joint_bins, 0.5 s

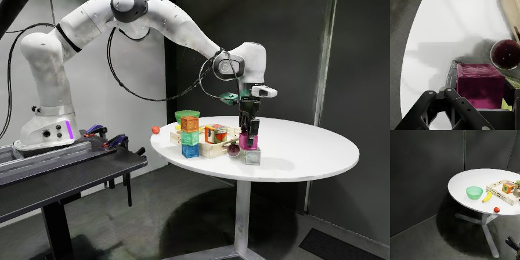R joints -32 56 -25 -77 25 126 -23, 474 -557 82, -1 1 -100, 61 80 0, 63. Camera -281 -1018 355, 69 67 -26, 70 -72 0

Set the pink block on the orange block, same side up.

129 128 127 128 129 128 127 23
